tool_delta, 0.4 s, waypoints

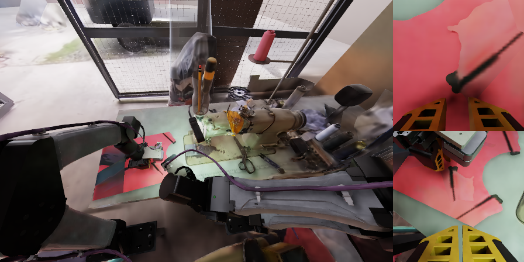R -68 474 139, -53 69 50, 75 10 66, 0. L -196 543 223, 21 98 0, 12 -2 -99, 18. Camera 561, 4 80 60, 100 -5 0

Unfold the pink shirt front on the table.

R500500500500500500501 L502495496500499497482
